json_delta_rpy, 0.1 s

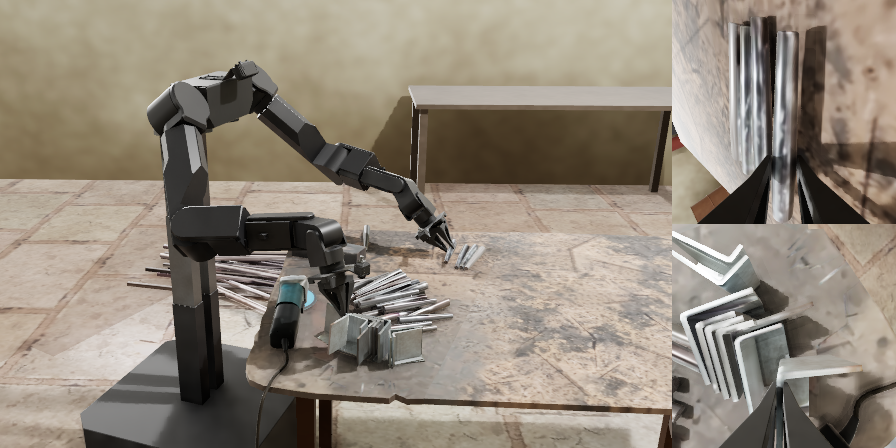R 530 -448 106, 31 -17 -93, -43 -90 2, 4. L 643 191 27, 67 3 -74, -74 -2 -67, 20. Camera 969 -1739 804, -31 89 -34, 94 33 0

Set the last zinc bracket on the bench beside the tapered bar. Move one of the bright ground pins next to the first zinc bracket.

{"right": {"position": {"x": 0.5, "y": -0.8, "z": 11.4}, "rotation": {"roll": 0.0, "pitch": -0.6, "yaw": 0.1}, "grip": 0.00}, "left": {"position": {"x": -0.6, "y": -0.8, "z": 0.8}, "rotation": {"roll": -0.1, "pitch": -0.1, "yaw": -0.3}, "grip": 0.00}}
